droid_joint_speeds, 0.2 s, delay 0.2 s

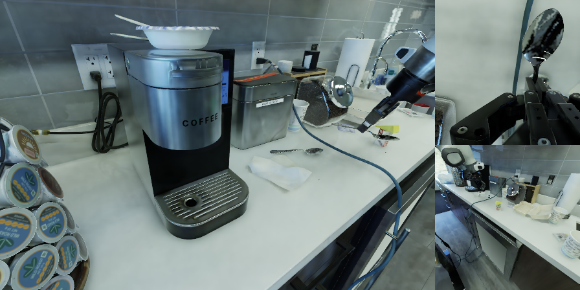R joints -14 -2 10 -140 15 162 -25, 576 -39 123, 41 4 -91, -13 99 -1, 7. Camera 347 617 367, 73 -48 -49, -55 -84 1

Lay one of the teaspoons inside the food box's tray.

[-0.13, 0.13, -0.11, 0.20, 0.14, -0.13, -0.34, 0.99]
